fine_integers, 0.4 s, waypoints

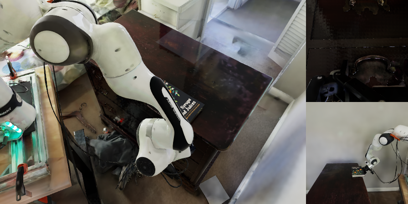R 610 -249 -95, 66 38 -65, -49 87 1, 88. Camera 331 -572 771, 21 52 -83, 93 -38 0
61002,-24866,-9509,-5739,22214,2803,8813

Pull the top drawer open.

61750,-25123,-9458,-5625,22094,2704,8820
